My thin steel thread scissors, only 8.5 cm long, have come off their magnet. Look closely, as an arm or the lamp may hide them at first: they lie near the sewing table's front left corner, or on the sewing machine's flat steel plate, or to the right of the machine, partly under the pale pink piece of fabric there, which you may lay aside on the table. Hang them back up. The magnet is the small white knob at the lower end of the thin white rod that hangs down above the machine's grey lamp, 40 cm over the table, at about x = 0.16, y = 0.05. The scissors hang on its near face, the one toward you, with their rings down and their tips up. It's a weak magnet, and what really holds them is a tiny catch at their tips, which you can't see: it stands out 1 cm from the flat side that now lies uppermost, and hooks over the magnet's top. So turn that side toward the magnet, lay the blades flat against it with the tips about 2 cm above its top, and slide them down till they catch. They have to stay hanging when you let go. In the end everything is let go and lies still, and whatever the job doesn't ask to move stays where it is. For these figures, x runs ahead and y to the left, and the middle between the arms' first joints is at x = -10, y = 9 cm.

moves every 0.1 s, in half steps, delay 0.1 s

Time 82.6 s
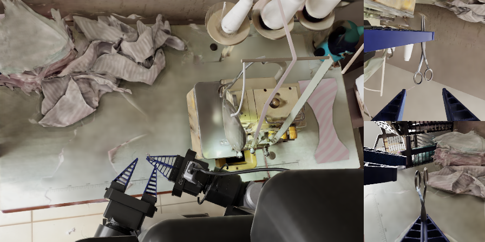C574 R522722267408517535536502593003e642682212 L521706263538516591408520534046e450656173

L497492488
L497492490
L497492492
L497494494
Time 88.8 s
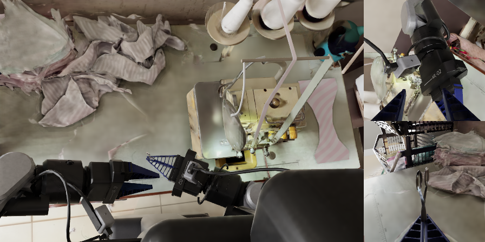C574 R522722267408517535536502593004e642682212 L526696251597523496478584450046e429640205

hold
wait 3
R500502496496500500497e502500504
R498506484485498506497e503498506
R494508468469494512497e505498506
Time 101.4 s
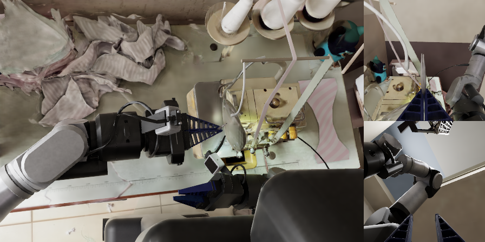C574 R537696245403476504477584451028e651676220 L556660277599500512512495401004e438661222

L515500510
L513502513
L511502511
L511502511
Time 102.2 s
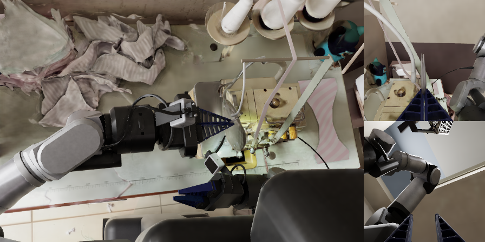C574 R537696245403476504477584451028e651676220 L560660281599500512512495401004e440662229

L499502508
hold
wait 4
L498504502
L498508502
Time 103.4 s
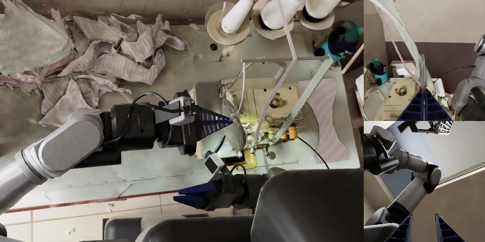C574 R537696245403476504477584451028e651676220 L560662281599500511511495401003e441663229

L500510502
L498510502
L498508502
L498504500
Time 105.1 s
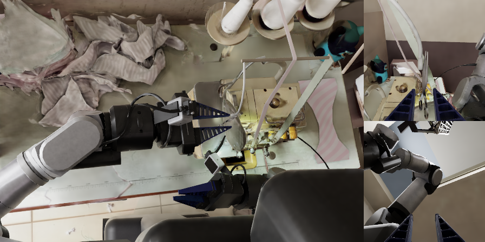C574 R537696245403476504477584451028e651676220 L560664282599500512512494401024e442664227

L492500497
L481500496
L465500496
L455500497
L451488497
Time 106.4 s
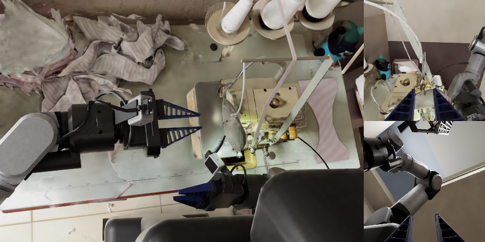C574 R537696245403476504477584451028e651676220 L543657280599500512512494401024e436657217

hold
hold
hold
hold
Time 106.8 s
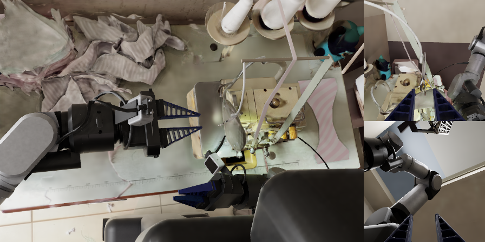C574 R537696245403476504477584451028e651676220 L543657280599500512512494401024e436657217

hold
hold
hold
hold
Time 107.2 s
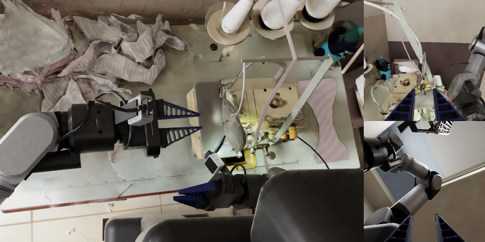C574 R537696245403476504477584451028e651676220 L543657280599500512512494401024e436657217

hold
hold
hold
hold
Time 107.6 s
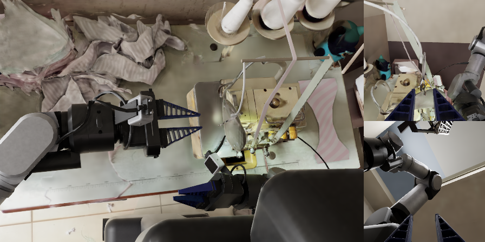C574 R537696245403476504477584451028e651676220 L542657280599500512512494401024e436657217

done
